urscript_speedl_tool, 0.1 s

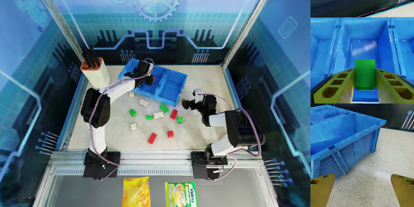R 231 762 482, -38 41 83, 92 4 40, 97. L -41 698 596, 27 71 65, 93 0 -38, 31. Camera 847, 0 87 50, 100 0 0

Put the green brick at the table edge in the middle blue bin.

speedl(in_tool([0.000, 0.000, 0.000, 0.00, 0.00, 0.00]), a=5) # right
rq_move(0) # right
speedl(in_tool([-0.016, -0.010, 0.255, 0.02, -0.03, 0.01]), a=5) # left
rq_move(255) # left
